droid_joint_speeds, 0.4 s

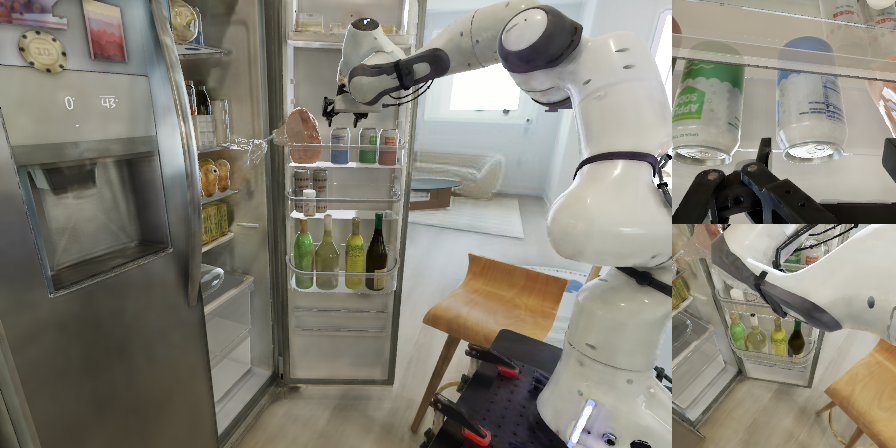R joints -50 32 40 -74 -52 135 45, 769 -360 1211, 51 -46 -73, 68 73 1, 79. Camera 62 631 1266, 56 -77 -31, -80 -59 2

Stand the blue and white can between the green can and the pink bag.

[-0.09, -0.25, 0.06, -0.21, 0.15, 0.01, -0.01, 0.10]
